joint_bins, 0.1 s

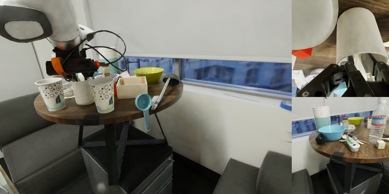R joints 7 -43 -27 -158 19 131 -77, 393 -34 95, 36 45 -81, -78 62 0, 28. Camera 72 -587 246, 74 55 -37, 58 -81 -5

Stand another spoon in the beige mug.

128 128 128 128 128 128 128 80
